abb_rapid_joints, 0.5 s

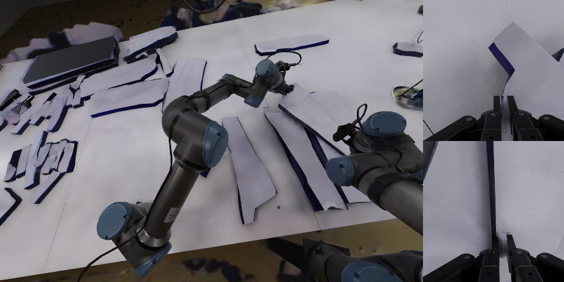R joints -71 -86 -133 -52 68 -25, 425 -491 98, 10 -37 -92, 66 -67 34, 10. L joints -115 -149 -52 -32 74 -19, 783 -211 100, 40 -49 -77, -31 -87 39, 9. Camera 75 -3 763, 45 19 -88, 21 -97 -10
T_ROB_R: MoveAbsJ [-71.3,-86.4,-133.3,-51.6,67.5,-24.8], vmax, fine, tool0;
T_ROB_R: g_MoveTo 9.8;
T_ROB_L: MoveAbsJ [-115.1,-149.2,-52.1,-32.2,74.0,-18.7], vmax, fine, tool0;
T_ROB_L: g_MoveTo 9.4;

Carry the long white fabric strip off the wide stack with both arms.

T_ROB_R: MoveAbsJ [-71.6,-84.1,-125.1,-60.4,67.5,-31.5], vmax, fine, tool0;
T_ROB_R: g_MoveTo 0.0;
T_ROB_L: MoveAbsJ [-114.4,-141.1,-58.3,-31.9,79.6,-20.8], vmax, fine, tool0;
T_ROB_L: g_MoveTo 0.1;
